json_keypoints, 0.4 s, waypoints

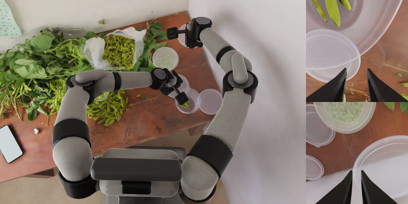R 545 -185 161, 0 -1 -100, 100 0 0, 13. L 385 -94 41, 1 0 -100, -61 79 0, 33. Camera -27 -28 1186, 29 0 -96, 3 -100 1
{"right": {"points": [544.8, -184.6, 281.1, 528.4, -185.3, 161.0, 561.9, -185.3, 161.1]}, "left": {"points": [384.5, -93.9, 160.9, 369.2, -72.7, 40.9, 401.5, -114.4, 41.0]}}

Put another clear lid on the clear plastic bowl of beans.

{"right": {"points": [544.7, -184.7, 280.9, 535.0, -185.5, 160.9, 555.0, -185.5, 160.9]}, "left": {"points": [383.2, -94.7, 136.4, 367.6, -73.3, 16.3, 400.5, -115.8, 16.5]}}
